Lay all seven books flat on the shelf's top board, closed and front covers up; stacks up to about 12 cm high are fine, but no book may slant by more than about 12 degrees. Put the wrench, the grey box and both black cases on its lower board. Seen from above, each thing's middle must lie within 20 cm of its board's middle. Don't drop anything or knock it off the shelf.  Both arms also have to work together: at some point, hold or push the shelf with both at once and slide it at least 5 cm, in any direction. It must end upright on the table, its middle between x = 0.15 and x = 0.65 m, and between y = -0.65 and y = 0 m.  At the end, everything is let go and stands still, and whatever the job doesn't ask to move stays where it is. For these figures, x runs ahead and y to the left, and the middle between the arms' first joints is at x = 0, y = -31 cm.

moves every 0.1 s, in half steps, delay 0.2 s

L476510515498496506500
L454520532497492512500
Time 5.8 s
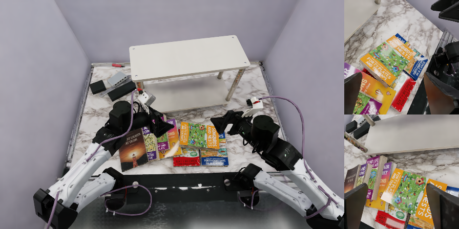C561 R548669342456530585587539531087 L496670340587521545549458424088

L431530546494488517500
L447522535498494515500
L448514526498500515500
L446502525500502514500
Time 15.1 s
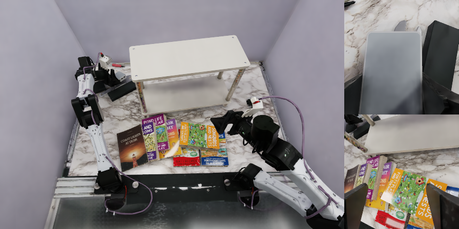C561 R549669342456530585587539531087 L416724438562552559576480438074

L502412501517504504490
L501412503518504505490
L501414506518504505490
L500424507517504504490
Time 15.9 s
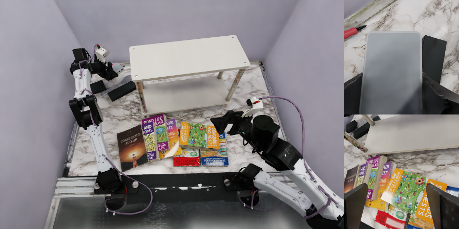C561 R549669342456530585587539531087 L415708439561548563576489436074

L504538498492502495490
L501532498493500496490
L501530498493500496490
L500532500494500498490
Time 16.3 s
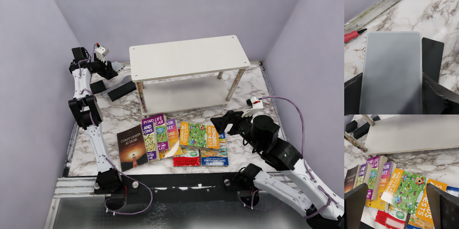C561 R549669342456530585587539531087 L416707438561547563575489435074

L500530500494500498490
L500528500494500498490
L500520500
L500506500
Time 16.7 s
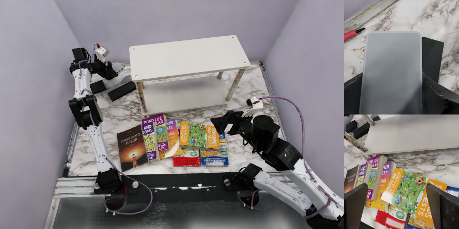C561 R549669342456530585587539531087 L416709438562548562575487435074

L500492500
L500488500
L500488500
L499488502
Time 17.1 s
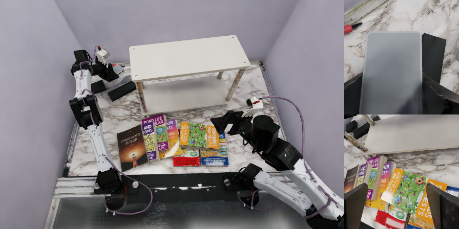C561 R549669342456530585587539531087 L416713438562549561575485435074

L499488502
R509516523505504496495 L491468480502498501490
R519534545510510492495 L484450459499496502490
R525548566517512487500 L478434438496494502490
R516528553518508490500 L478426446499494502490
R512514555523504491495 L474410441502492504490
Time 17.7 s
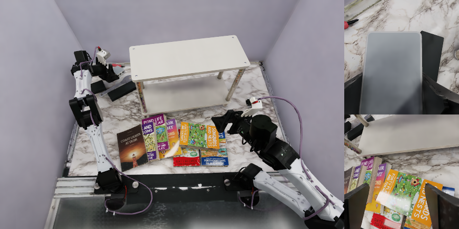C561 R551674345461531587589537526083 L417713435563550560575482436074

R515506562527504491495 L477414431501492506490
R525518573528508489500 L484426414495494504490
R520514558524506489500 L487444430496496502490
R519508555525502490500 L489446429498494503490
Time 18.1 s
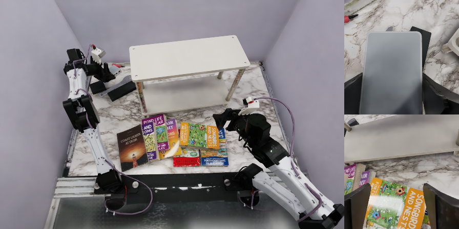C561 R555681353469529590593530522078 L414703428561551561577482438074

R526502557528502489500 L496452421496494502490
R538512567530508486500 L501454406492494502490
R528506553525504487500 L498454428497496505490
R527504550526502486500 L501452427498496506490
